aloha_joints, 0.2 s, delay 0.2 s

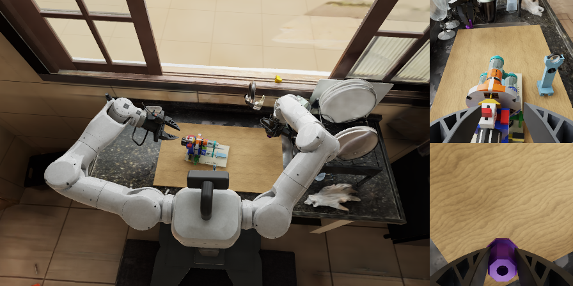R joints 33 -58 -73 -75 14 -43 38, 493 -301 89, 2 9 -100, 48 87 9, 22. L joints -33 -14 34 -102 -62 7 -69, 372 167 250, 0 -81 -59, -100 3 -4, 47. Camera -178 -25 1209, 47 2 -88, 6 -100 1
[-0.575, -0.252, 0.592, -1.773, -1.089, 0.126, -1.205, 0.53, 0.583, -1.014, -1.266, -1.316, 0.250, -0.746, 0.661, 0.24]

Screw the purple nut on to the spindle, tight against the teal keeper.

[-0.551, -0.253, 0.602, -1.758, -1.082, 0.070, -1.197, 0.53, 0.624, -0.945, -1.245, -1.401, 0.339, -0.669, 0.685, 0.00]
